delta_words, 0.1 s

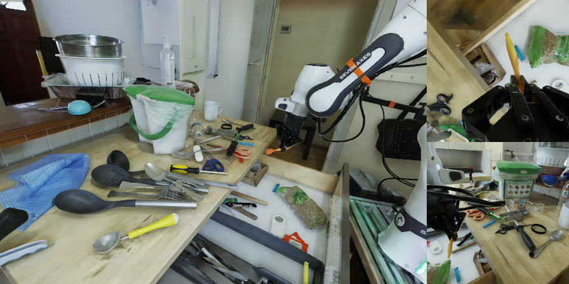R 311 392 773, -10 99 13, 39 16 -91, 11. Camera 410, 2 44 90, 100 -5 0

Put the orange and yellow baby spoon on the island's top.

R right 6 up 40 away 43 tipnear 1 close 11
